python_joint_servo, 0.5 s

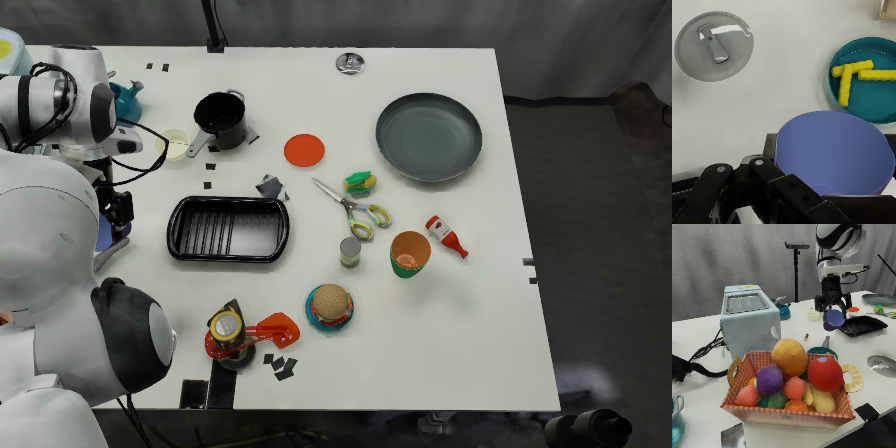R joints -1 66 -2 -44 18 81 30, 660 57 122, -47 30 -83, 55 84 -1, 77. Camera 135 -248 974, 43 -14 -89, -31 -95 0
arm.servo_j([-0.024, 1.144, -0.028, -0.766, 0.306, 1.414, 0.528])
arm.gripper.move(0.077)

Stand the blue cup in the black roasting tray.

arm.servo_j([-0.250, 1.227, 0.043, -0.692, 0.503, 1.328, 0.742])
arm.gripper.move(0.037)
